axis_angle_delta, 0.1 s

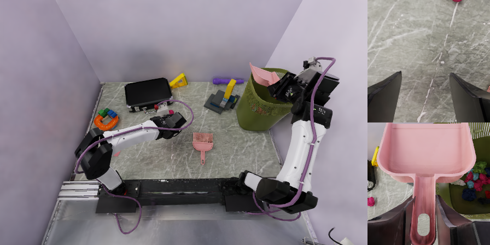R 332 -383 384, 94 2 -33, -9 -95 -30, 26. L 286 79 106, 66 17 -73, 31 -95 6, 66. Camera -122 7 858, 52 -3 -86, -2 -100 2

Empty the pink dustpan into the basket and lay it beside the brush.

right position: -0.4 3.5 1.3; rotation: -0.42 -0.22 0.88 10.4; gripper: 0.0
left position: 1.0 3.6 -0.3; rotation: -0.26 0.69 0.67 3.5; gripper: 6.6
